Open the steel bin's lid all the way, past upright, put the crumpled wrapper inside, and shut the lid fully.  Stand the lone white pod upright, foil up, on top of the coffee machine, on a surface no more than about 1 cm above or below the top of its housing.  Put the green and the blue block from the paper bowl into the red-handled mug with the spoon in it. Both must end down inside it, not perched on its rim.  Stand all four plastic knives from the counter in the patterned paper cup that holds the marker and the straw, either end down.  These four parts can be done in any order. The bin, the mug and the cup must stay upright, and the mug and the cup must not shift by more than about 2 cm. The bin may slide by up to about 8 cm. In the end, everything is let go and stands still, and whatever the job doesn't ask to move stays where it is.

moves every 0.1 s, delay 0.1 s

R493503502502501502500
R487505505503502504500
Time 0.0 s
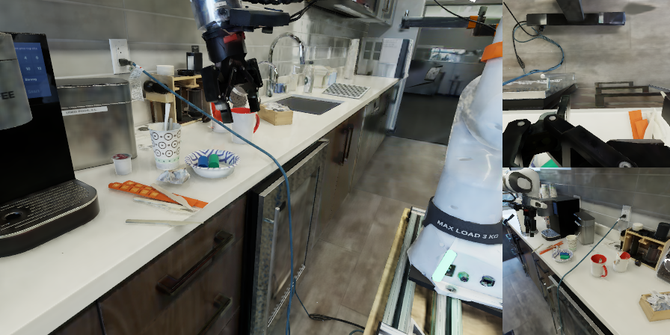C523 R499538393527596491445507417088e593439373

R469512511508504509500
R455518516512506513500
R439526522517508517500
R429530525520510520500
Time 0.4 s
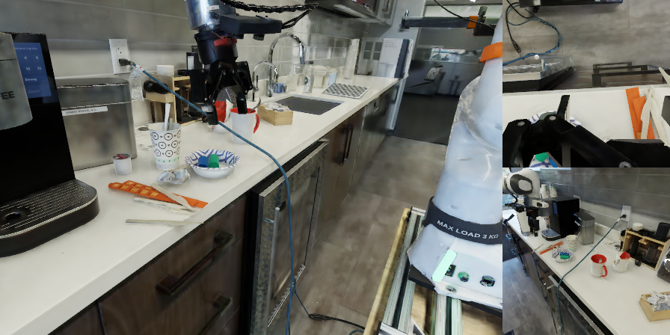C523 R487541397514599499441508420088e590440374

R423533527521511522482
R420534527521511523482
R419534526521511523485
R417534526520511524495
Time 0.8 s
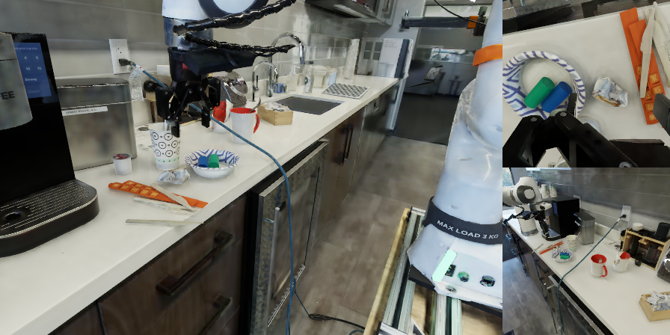C523 R465551406492597522430510429070e581443378

R414533526520511524500
R411532527519511525500
R415529527518510523500
R419527526516509521500
